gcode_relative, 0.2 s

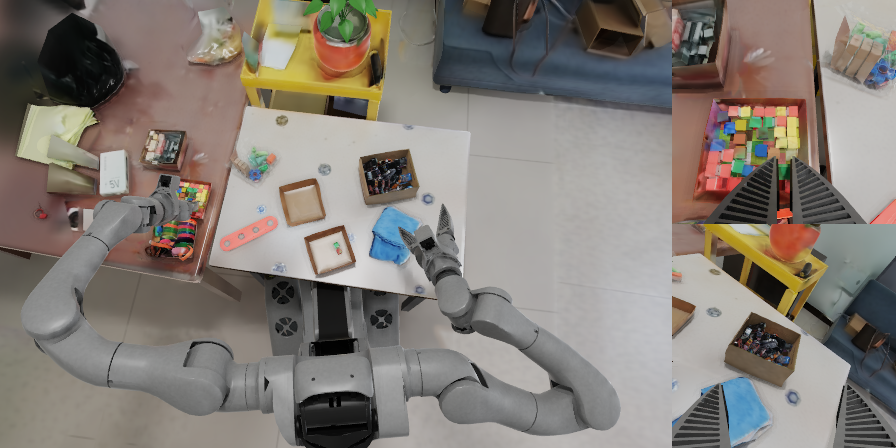R 378 -266 248, 79 0 -61, 30 -88 38, 119. L 543 418 79, 41 -9 -91, -22 -97 0, 12. Camera 31 -15 1329, 31 -1 -95, -8 -100 -1

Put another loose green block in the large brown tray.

T1 G91 G1 X0.0 Y0.0 Z0.0 A0.0 B0.0 C0.0 S119.6
T2 G91 G1 X0.4 Y0.5 Z5.4 A0.0 B0.0 C0.0 S10.5
